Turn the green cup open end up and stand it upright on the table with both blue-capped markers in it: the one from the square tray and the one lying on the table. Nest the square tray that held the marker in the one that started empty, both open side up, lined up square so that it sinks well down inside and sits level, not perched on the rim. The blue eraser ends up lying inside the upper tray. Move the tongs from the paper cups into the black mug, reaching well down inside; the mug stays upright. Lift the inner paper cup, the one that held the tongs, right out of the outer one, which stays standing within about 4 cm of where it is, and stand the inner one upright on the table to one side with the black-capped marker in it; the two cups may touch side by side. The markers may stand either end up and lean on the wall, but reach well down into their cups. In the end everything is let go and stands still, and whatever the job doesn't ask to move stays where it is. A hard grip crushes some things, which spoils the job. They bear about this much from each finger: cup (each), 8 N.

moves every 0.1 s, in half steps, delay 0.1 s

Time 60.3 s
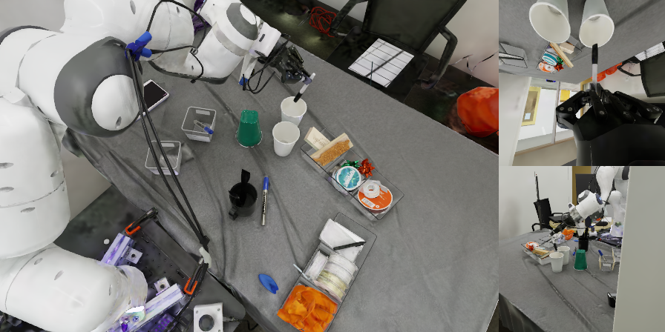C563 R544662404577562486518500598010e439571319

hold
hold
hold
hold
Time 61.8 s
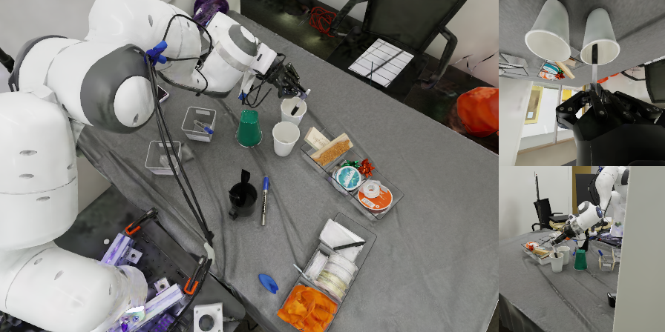C563 R543679403578561483520502598010e441580325

R506564513503496502490
R506556513503494502490
R506536513503494502490
R506520513505496503490
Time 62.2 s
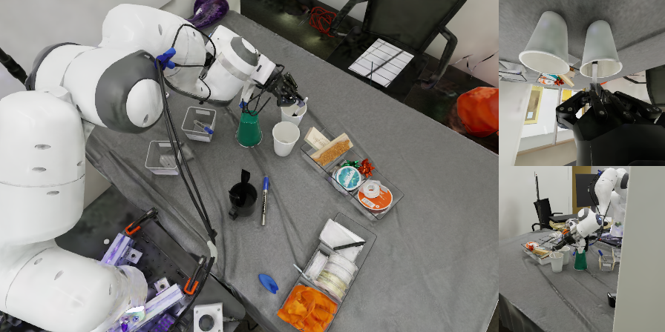C563 R544688403578561483520502598010e442585327

R504510512506496501490
R503504511505496503490
R502506508505496503526
R502506508505496503526
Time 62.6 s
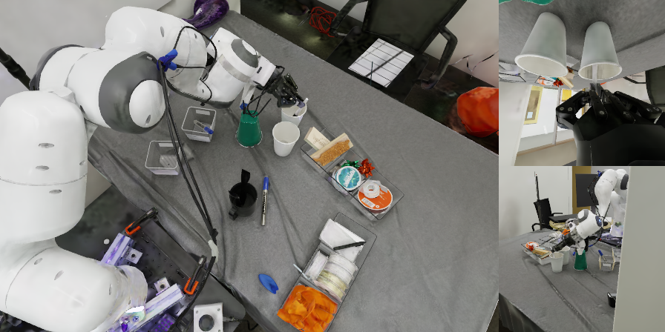C563 R544689404578560483520502598010e442586328

R501506506503496502526
R502506501502498501516
R498506499501500503507
R499504497
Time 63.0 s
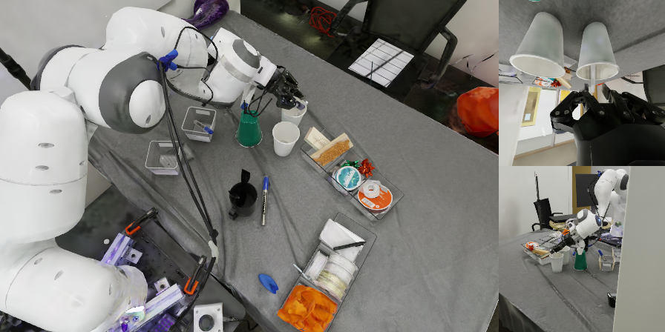C563 R544690405578561486518500598036e442586328

hold
hold
hold
hold
hold
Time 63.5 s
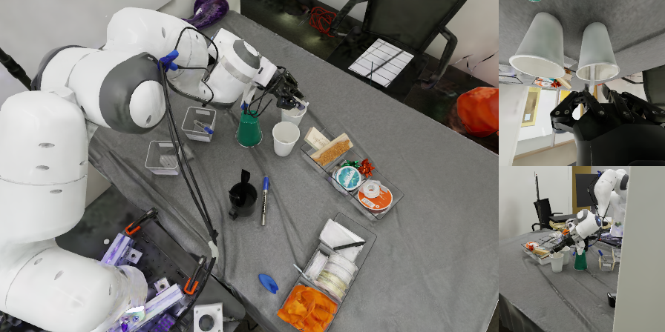C563 R545690405578561486518500598035e443586328

hold
R469482504501498506500
R444462510501498510500
R417456500501498513500
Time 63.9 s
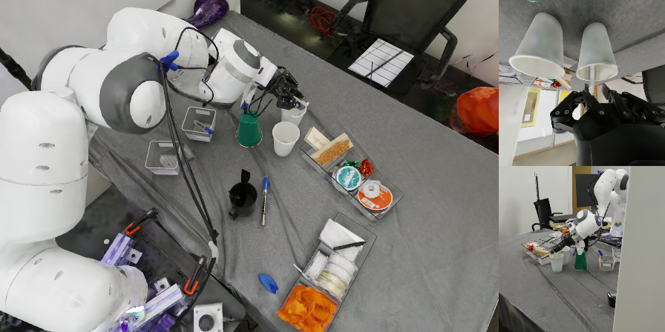C563 R544690406577562486518500598035e442585328

R402452483500498514500
R398456467497498512500
R395468453496498514500
R392476442494498513500
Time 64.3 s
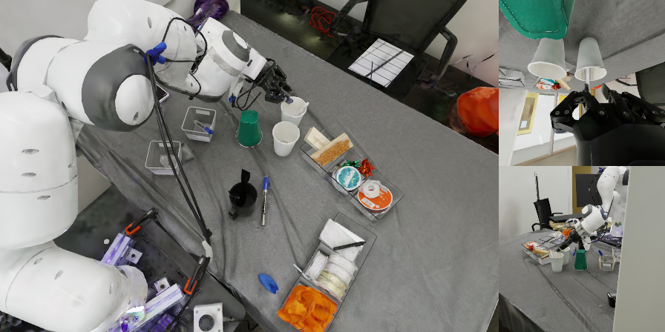C563 R533685408574567490516498599035e439579324

R390482438497500512500
R418484446496500510500
R419486449497502508500
R423490449499502509500
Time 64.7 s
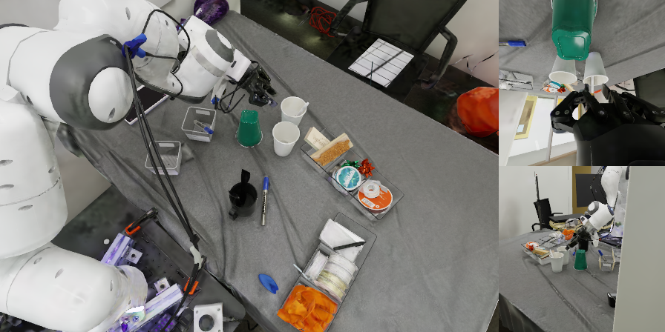C563 R520684403570571490514500599035e435571319

R422492451500502507500
R426492456500500507500
R442490464
R455496470501500506536
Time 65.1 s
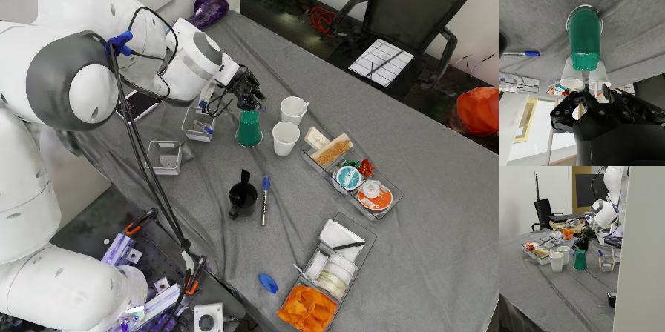C563 R510684398567573490514500599035e432566316

R465502473501502506536
R470508476501502506533
R472510480500502504523
R474508481501500503515
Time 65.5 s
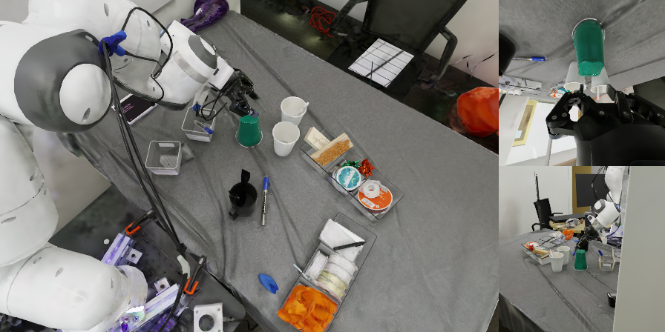C563 R506686396566575491513501599061e431564314

R475506484501500503505
R476504485502500504500
R478502486
R482498487
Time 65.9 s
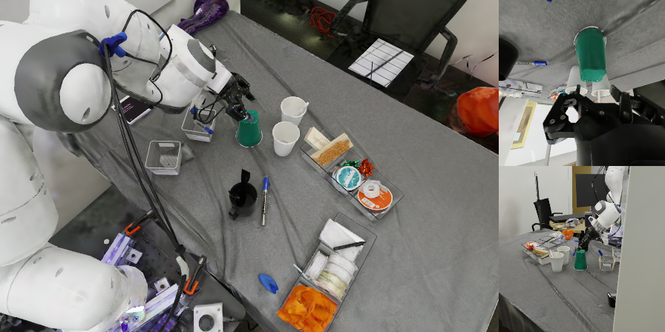C563 R504689395564576491513501599071e431564314

R487494487
R490490489
R490488489
R491488492
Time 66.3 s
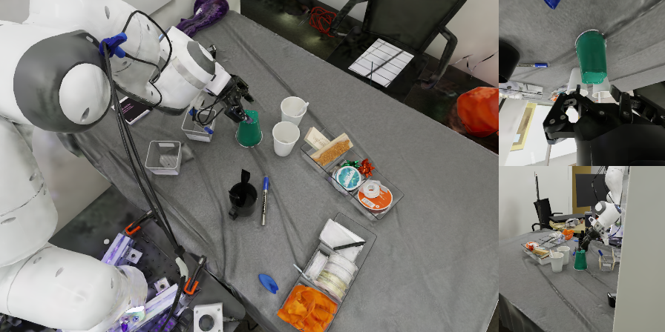C563 R503689394564577492513500599071e431564314

R494492494
R498494496
hold
R504500498
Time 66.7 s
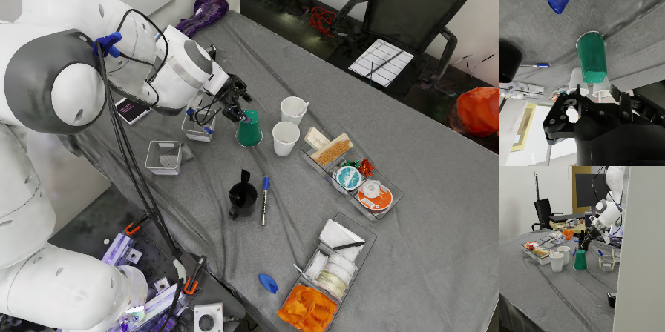C563 R502688394563577492513500599071e430563312

R506502499
R506500499
R504500500
R504500500
hold
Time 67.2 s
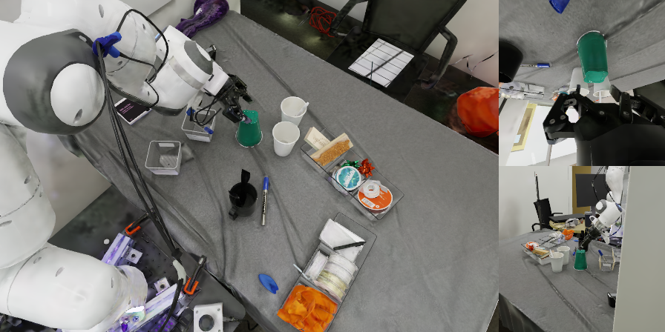C563 R502688393564577492513500599071e430563312

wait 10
R501502503
R501508503
R500514504
R501514506
R501518506
R501518506
R501518506
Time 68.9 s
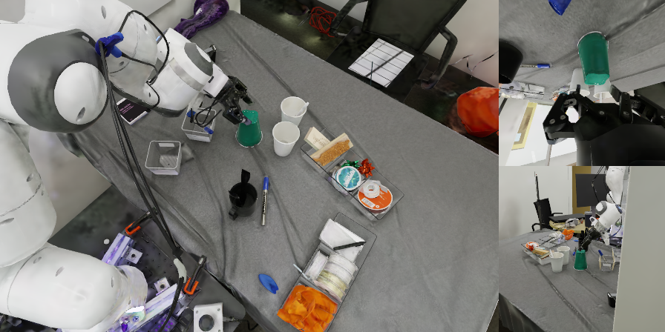C563 R502690393564576491513501599071e431564314

R501518506502498501500
R500520507
R500518507
R499520509
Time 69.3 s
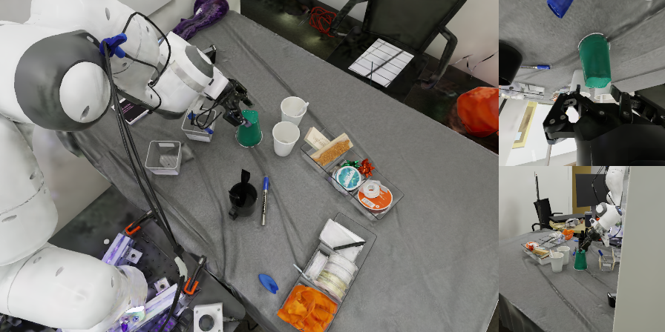C563 R502692392564576490513502599071e431565315

R499520509
R499520509503496502500
R498522511503496502500
R500522512505496503500
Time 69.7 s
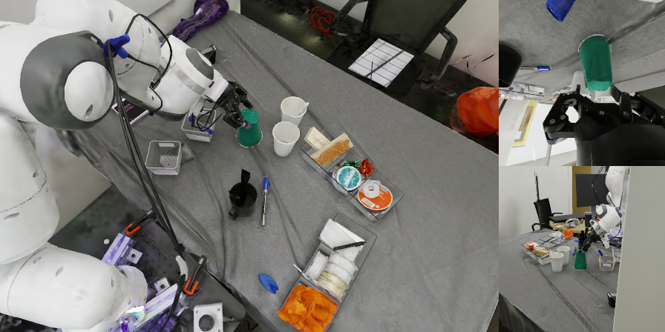C563 R502694392565575490513502599071e431566316

R500522512505498503500
R500522512505498503500
R498524511505498503500
R497522512505496503500
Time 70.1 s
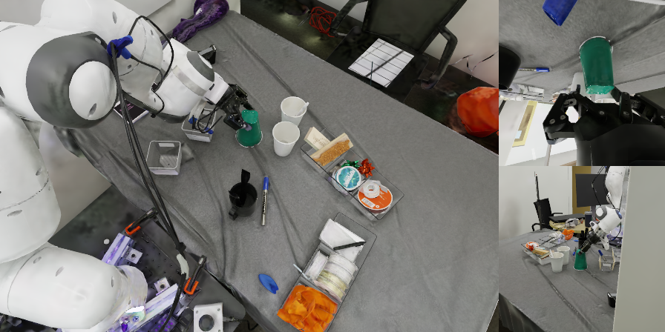C563 R502697392565575490513503599071e431567317

R497524512505496503500
R497524512504498505500
R498522511506498506500
R498524511506498506500
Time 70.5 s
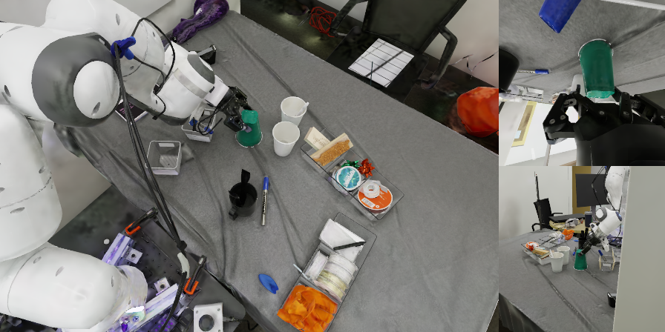C563 R502699392565575490512503599071e431568319

R498524511507498504500
R498522511505498503500
R498524511505498503500
R498524511504498505500
